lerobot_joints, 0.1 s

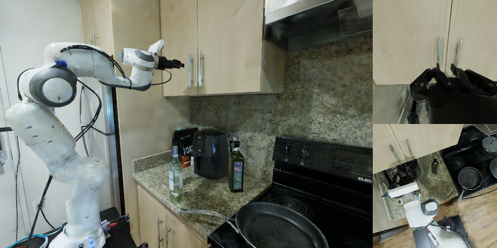R joints 34 -30 -19 -112 -71 162 -119, 572 93 757, 100 0 -1, 0 -100 -1, 42. Camera -39 -740 550, 61 78 -14, 79 -62 -2
{"j1.pos": 33.5, "j2.pos": -29.8, "j3.pos": -19.1, "j4.pos": -111.9, "j5.pos": -71.2, "j6.pos": 162.2, "j7.pos": -119.3, "grip.pos": 48}

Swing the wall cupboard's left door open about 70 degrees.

{"j1.pos": 35.3, "j2.pos": -28.7, "j3.pos": -20.7, "j4.pos": -110.8, "j5.pos": -69.7, "j6.pos": 164.3, "j7.pos": -121.9, "grip.pos": 48}
